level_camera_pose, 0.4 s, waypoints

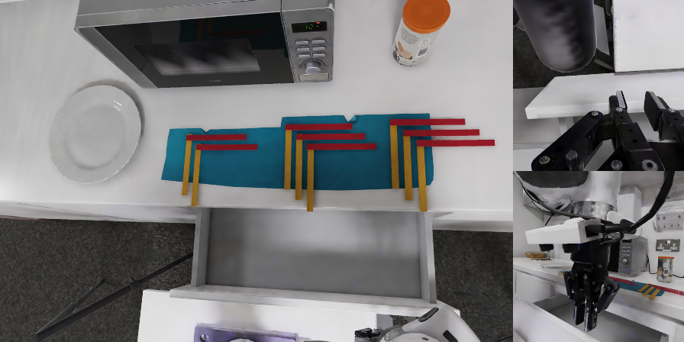R 96 709 -154, -1 100 -3, -99 -1 12, 26. Camera 714, -19 96 22, 98 20 0
R524677212499600497401499512026

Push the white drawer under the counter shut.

R523693214500600500400500505026
